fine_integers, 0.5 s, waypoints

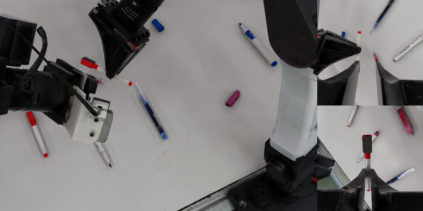R 308 -106 117, 1 70 -72, 50 -62 -60, 8. L 261 -47 151, 1 -74 -67, -48 58 -65, 29. Camera -116 13 703, 46 -23 -86, -45 -89 0
30786,-10648,11726,-23071,-6187,-2678,846,26087,-4679,15080,6748,-26199,11696,2866

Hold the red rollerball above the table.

29604,-16657,9709,-27478,-3074,-3579,0,30691,-1776,13663,10733,-24813,9618,2954
